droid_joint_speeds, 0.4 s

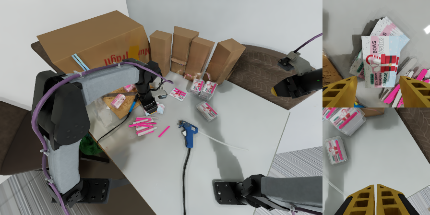R joints -26 94 95 -75 -17 -44, 331 -424 219, 36 14 -92, 34 -94 -1, 0. L joints -32 128 105 -65 5 31, 366 65 45, -2 -10 -99, -89 -46 7, 57. Camera 61 -2 547, 51 1 -86, 1 -100 0

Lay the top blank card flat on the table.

[0.00, 0.00, 0.00, 0.00, 0.00, 0.00, 1.00, -0.03, 0.03, -0.05, 0.10, 0.00, -0.01, 0.40]
